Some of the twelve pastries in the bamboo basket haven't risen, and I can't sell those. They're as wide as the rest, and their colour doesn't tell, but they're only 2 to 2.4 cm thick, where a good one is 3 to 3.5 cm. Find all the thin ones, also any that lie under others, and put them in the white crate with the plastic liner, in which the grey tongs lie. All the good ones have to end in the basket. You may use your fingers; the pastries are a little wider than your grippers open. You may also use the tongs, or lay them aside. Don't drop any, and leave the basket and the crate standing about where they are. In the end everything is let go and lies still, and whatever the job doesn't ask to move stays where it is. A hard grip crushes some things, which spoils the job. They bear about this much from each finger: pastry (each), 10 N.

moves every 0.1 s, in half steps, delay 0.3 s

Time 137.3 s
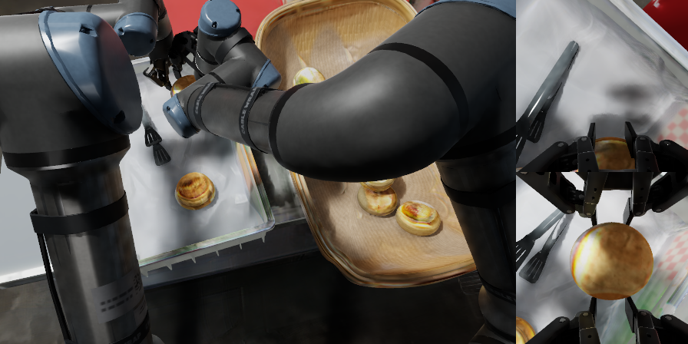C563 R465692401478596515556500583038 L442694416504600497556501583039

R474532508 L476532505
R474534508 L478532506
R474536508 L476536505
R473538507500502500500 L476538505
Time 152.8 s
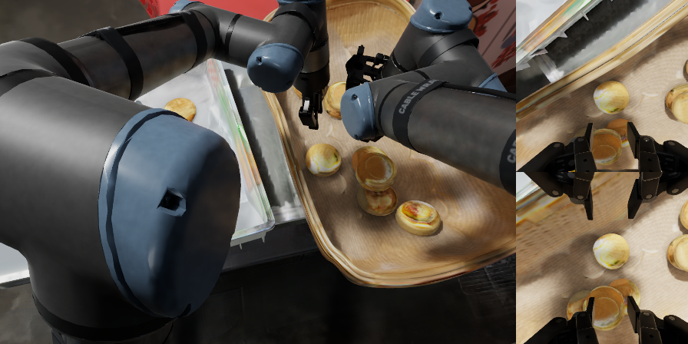C563 R560672363489599500529503596043 L533673371520597490529504596045

R536526486499498497500 L531522486
R536526486499498497505 L531522486
R539528486499498497505 L531522486498498499500
R539530486498498499505 L533524487
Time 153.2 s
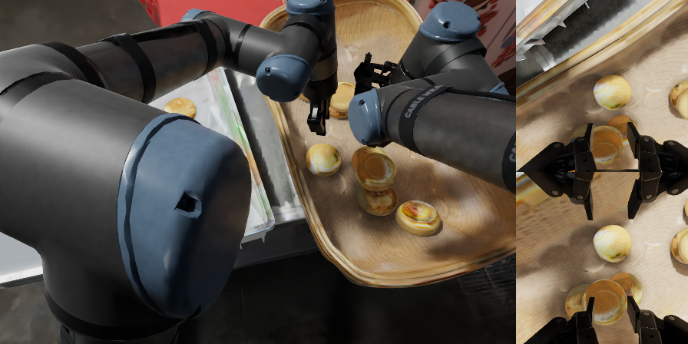C563 R565676362489599499527504596043 L538676369521597490527504596045

R541530485498498499505 L534524485
R541530485 L536524486
R542530483 L536524486501498498500
R542530483498498499500 L539524486
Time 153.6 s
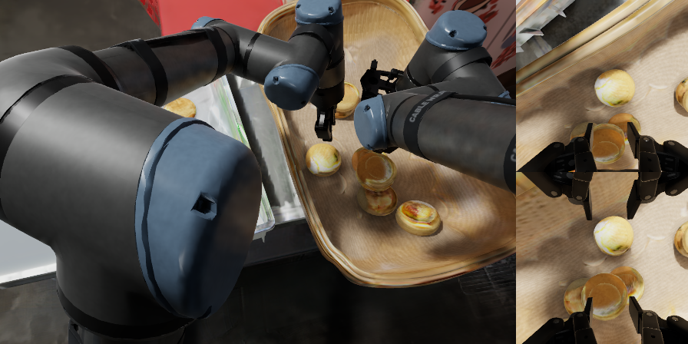C563 R568678360490599499527503596047 L541679368521597490527504596045

R536526486 L532520489
R536528486 L532522489
R537528485 L532522489500498500500
R539530486 L535524488
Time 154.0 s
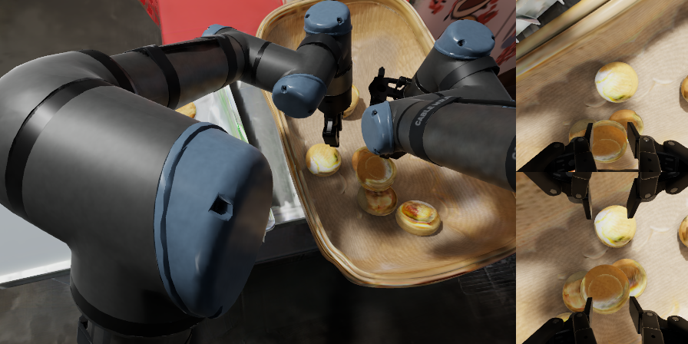C563 R573682358490599499526504597048 L546682365521597490526504596045

R540530484 L536524486
R540530484 L536524486
R540530484499498497500 L535524488501498498500
R537528485 L532522489
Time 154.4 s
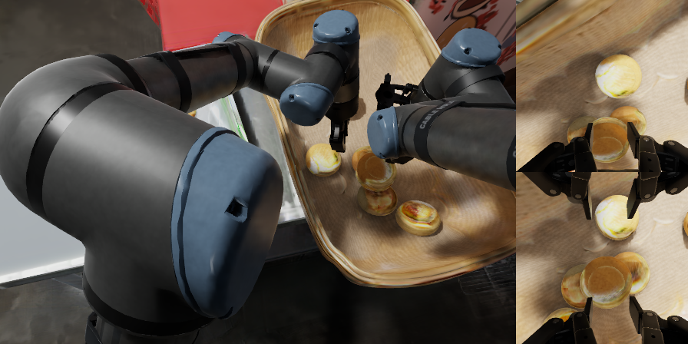C563 R577685357490600498525504597048 L550685364521597490526505597045

R534526485 L531520491
R528520489 L526514492
R525520489 L522514494
R521520492 L517514494
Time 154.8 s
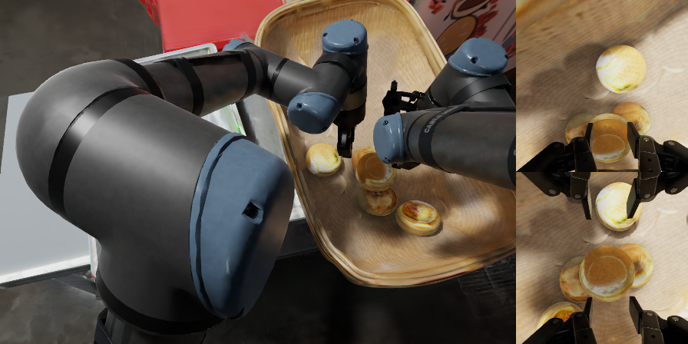C563 R582688355491600498525504597048 L554689362522597490525504597045

R521522492 L516516496
R518522492 L514516496
R517520494 L513516498
R516520493 L511514497
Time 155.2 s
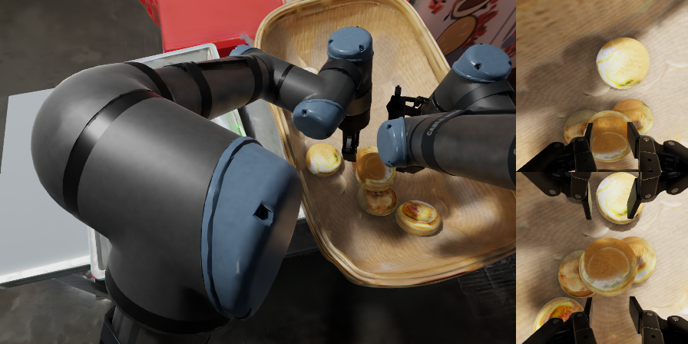C563 R584690354491600498524504597048 L556690361522597490525504597045

R515518495 L510512499
R513516494 L510510499
R513514494 L509508501
R510514494 L509508501
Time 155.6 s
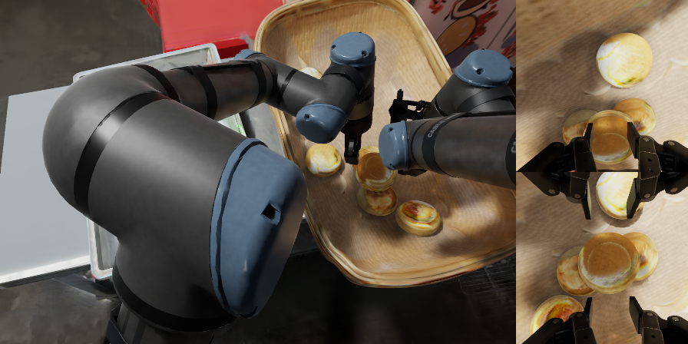C563 R586692354491600498524504597048 L558693360522597490525504597045

R510512494 L507506500
R510512494 L507506500
R509512496 L506506501
R509510496 L504504500
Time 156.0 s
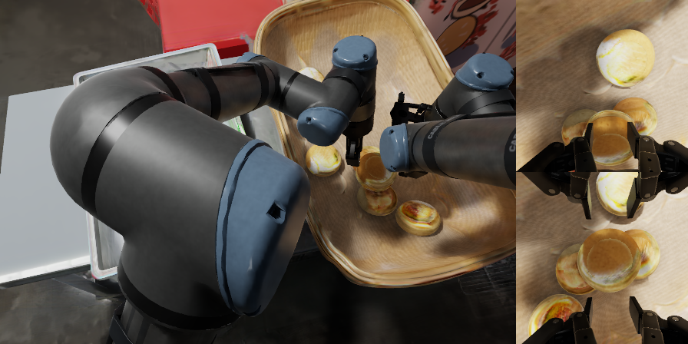C563 R587694353491600498524504597048 L559694360522597490525504597045

R509510496 L504504500
R509510496 L504504500
R509510496 L504504500
R509510496 L504504500
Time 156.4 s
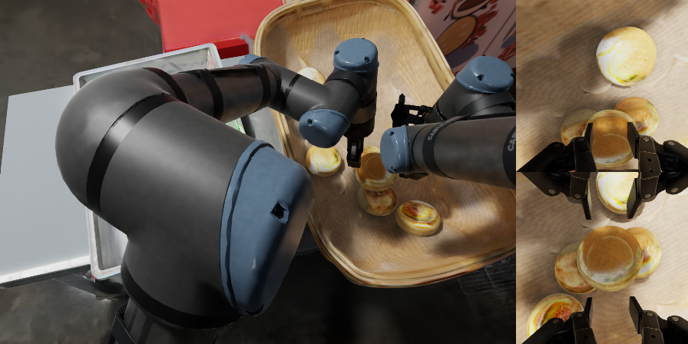C563 R588695353491600498524504597048 L560695359522597490525504597045

R509510496 L506504501
R509508496 L506504501
R508508495 L506504501
R508508495 L503504502
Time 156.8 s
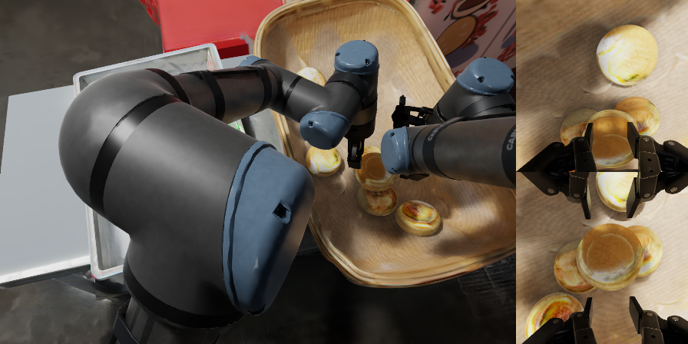C563 R588696353491600498524504597048 L560696359522597490525504597045

R506508497 L503502502
R506506497
R505504499
R505504499
